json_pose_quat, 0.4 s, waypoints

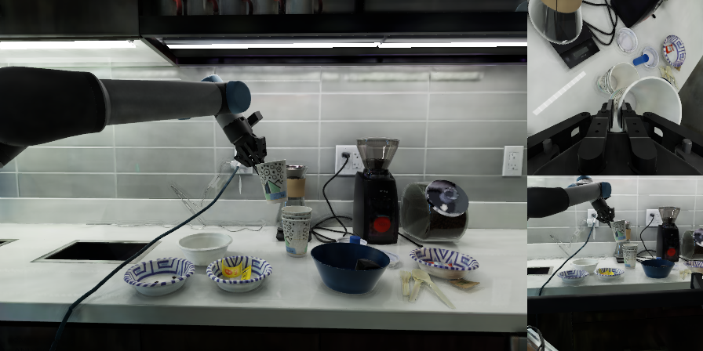R 781 330 249, 40 -36 -85, 22 -86 46, 9. Camera 340 -415 319, 51 85 -10, 86 -51 0
{"arm": {"position": [0.781, 0.330, 0.249], "rotation": [0.216, 0.948, 0.154, 0.174], "gripper": 0.009}}

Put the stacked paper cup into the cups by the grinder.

{"arm": {"position": [0.826, 0.305, 0.246], "rotation": [0.173, 0.921, 0.284, 0.201]}}
